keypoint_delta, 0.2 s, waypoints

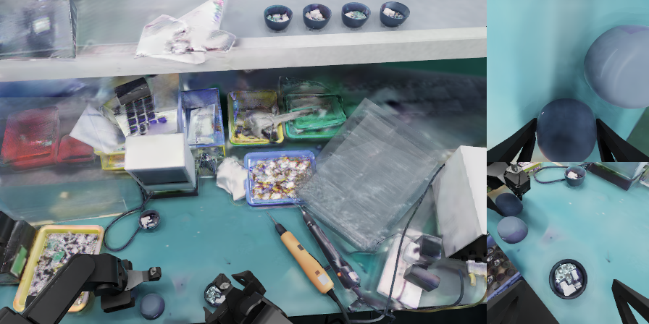R -49 844 184, -57 65 50, 66 0 75, 92. L -295 921 204, -1 100 0, 24 0 -97, 60. Camera 940, 0 84 54, 100 0 0

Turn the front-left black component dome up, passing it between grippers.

R500500500497500496503500503 L500500500506500483498500518
